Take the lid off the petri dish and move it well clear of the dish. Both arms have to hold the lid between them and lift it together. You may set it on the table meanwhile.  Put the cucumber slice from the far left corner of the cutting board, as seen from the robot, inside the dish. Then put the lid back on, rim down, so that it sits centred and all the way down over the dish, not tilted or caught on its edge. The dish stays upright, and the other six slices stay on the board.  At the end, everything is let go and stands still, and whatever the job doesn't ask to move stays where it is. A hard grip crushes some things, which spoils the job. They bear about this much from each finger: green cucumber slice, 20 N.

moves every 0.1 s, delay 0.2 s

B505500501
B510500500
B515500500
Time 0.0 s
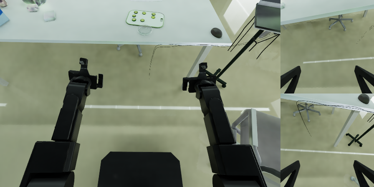C560 R572627348509555583599484499099e578603231 L437624350492551585599517499099e430602233

B519500501
B520500501
B521500500
B520500500
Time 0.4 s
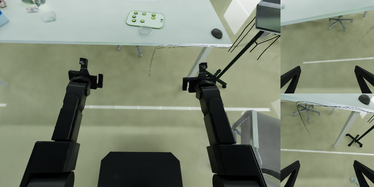C560 R573629350509555583599484500099e580605233 L439626353492551585599517499099e432604235

B520500500
B520500500
B520500500
B521500500
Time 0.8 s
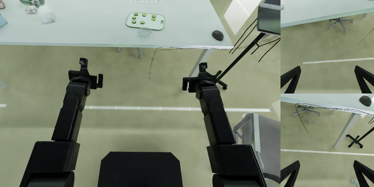C560 R572630350509555583599484500099e578606233 L438627353492551585599517499099e430605235

B521500500
B521500500
B521500500
B521500500
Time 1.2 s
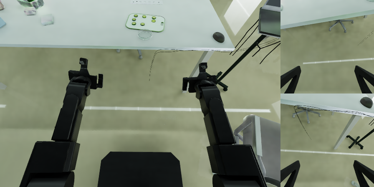C560 R570629349509555583599484499099e577605232 L436626352492551585599517499099e428605234

B520500500
B520500500
B520500500
B520500500
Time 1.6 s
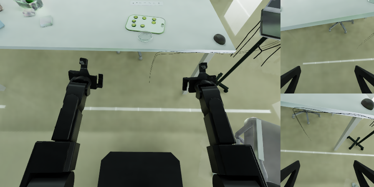C561 R575631350510555583599484498099e580607232 L441628354493551586599517498099e432607236

B521500500
B521500500
B521500500
B521500500
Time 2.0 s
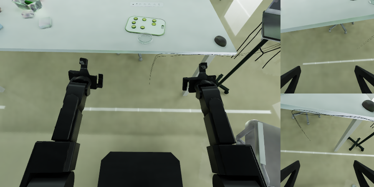C561 R573632352509555583599484499099e579608235 L439629355492551586599517499099e431608237

B520500500
B520500500
B520500500
B520500500
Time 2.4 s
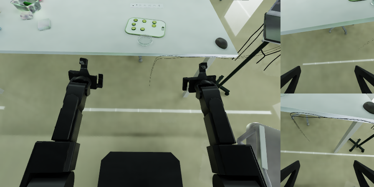C561 R574630349509555583599484499099e580606232 L439628352492551586599517499099e432606233

B521500500
B521500500
B521500500
B521500500
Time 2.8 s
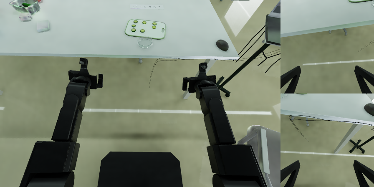C560 R573628351508555583599484501099e580604234 L438625353491551585599517500099e432604234

B520500500
B520500500
B520500500
B520500500
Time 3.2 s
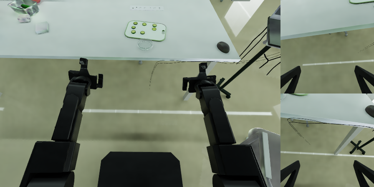C560 R574633348510555583599484499099e579609231 L439630351493551586599517498099e431608233

B521500500
B521500500
B521500500
B521500500
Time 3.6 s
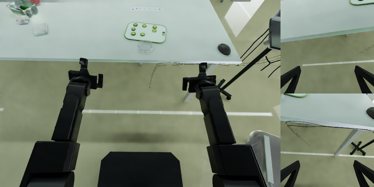C561 R571633351509555583599484500099e578609233 L437630353492551585599517499099e429609235

B520501500
B520501500
B520500500
B520500500
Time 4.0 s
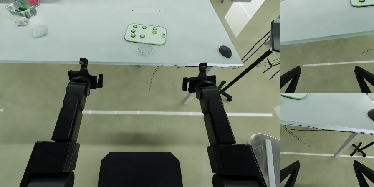C560 R576631350509555583599484500099e583607232 L442628352492551585599517499099e435606234

B521500500
B521501500
B521501500
B521501500
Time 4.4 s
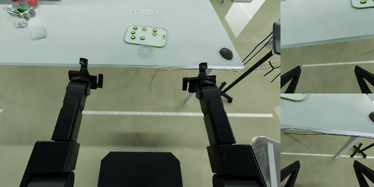C561 R575627349509555583599484500099e581603232 L440624352492551585599517499099e433603234

B520501500
B520501500
B520501500
B520501500
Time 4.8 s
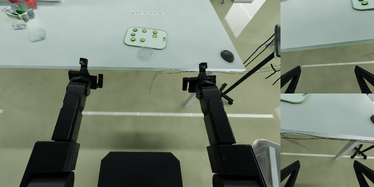C561 R572632348509555583599484499099e578608231 L437629351492551586599517499099e430607233

B520501500
B521501500
B521501500
B521501500
